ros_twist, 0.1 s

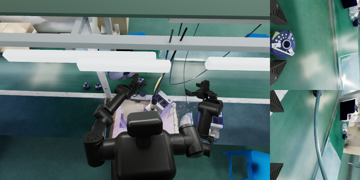R 488 -451 156, 77 29 -57, 37 -93 2, 108. L 674 -60 23, 70 -31 -64, -40 -92 0, 82. Camera -128 41 1204, 51 -3 -86, -8 -100 -1

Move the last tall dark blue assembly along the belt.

right_twist: {linear: {x: 0.000, y: 0.000, z: 0.000}, angular: {x: 0.00, y: 0.00, z: 0.00}}
right_gripper: {position: 0.108}
left_twist: {linear: {x: 0.005, y: 0.001, z: -0.008}, angular: {x: 0.01, y: 0.06, z: -0.03}}
left_gripper: {position: 0.050}
